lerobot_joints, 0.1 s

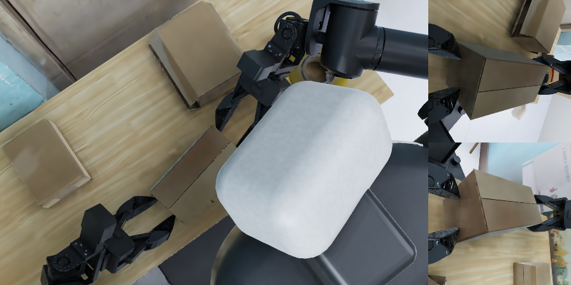R joints -3 -46 31 -123 -8 28 67, 239 -40 105, -22 77 -60, 97 16 -16, 45. L joints 39 41 9 -133 6 27 -67, 203 151 101, 2 -78 -62, -96 -18 21, 44. Camera 107 97 1159, 13 -10 -99, -60 -80 0
{"right_j1.pos": -2.8, "right_j2.pos": -46.4, "right_j3.pos": 30.9, "right_j4.pos": -122.7, "right_j5.pos": -8.3, "right_j6.pos": 27.9, "right_j7.pos": 67.4, "right_grip.pos": 48, "left_j1.pos": 38.7, "left_j2.pos": 41.2, "left_j3.pos": 9.0, "left_j4.pos": -133.2, "left_j5.pos": 5.7, "left_j6.pos": 26.7, "left_j7.pos": -67.1, "left_grip.pos": 48}

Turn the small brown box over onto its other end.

{"right_j1.pos": 6.8, "right_j2.pos": -51.5, "right_j3.pos": 29.0, "right_j4.pos": -129.3, "right_j5.pos": -0.9, "right_j6.pos": 16.6, "right_j7.pos": 56.9, "right_grip.pos": 47, "left_j1.pos": 49.6, "left_j2.pos": 38.0, "left_j3.pos": 11.8, "left_j4.pos": -136.4, "left_j5.pos": -3.2, "left_j6.pos": 10.5, "left_j7.pos": -58.8, "left_grip.pos": 47}
